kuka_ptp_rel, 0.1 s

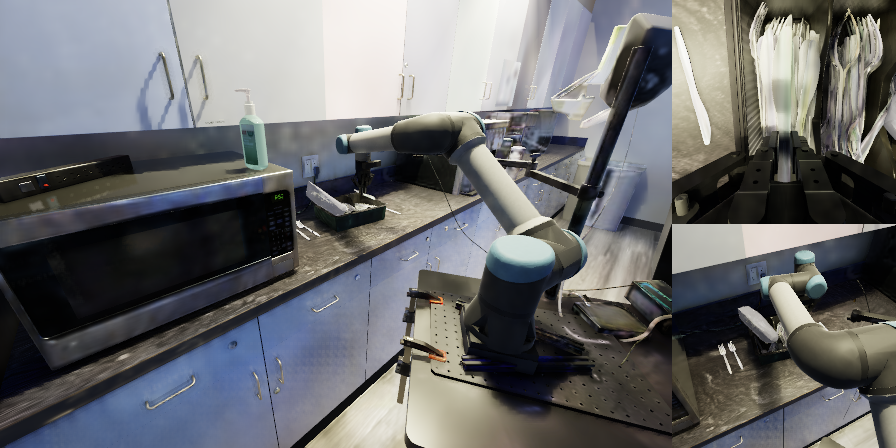R joints -44 -142 -48 -79 -272 176, 678 486 116, 3 -2 -100, -76 65 -4, 10. Camera -595 225 519, 87 27 -41, 30 -95 0

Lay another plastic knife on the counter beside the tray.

PTP_REL {A1 -0.95, A2 -0.05, A3 0.05, A4 0.27, A5 0.54, A6 -9.26}
GRIP(0.0)
